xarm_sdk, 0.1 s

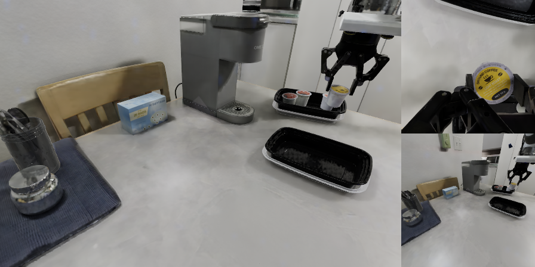R 480 -241 146, 3 1 -100, 96 27 3, 49. Camera 396 412 357, 55 -65 -53, -76 -65 0
arm.set_servo_cartesian([480.5, -241.5, 145.7, 178.0, 0.2, 105.9])
arm.set_gripper_position(479)

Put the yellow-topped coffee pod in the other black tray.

arm.set_servo_cartesian([528.5, -319.7, 126.9, 179.9, -0.1, 107.4])
arm.set_gripper_position(89)
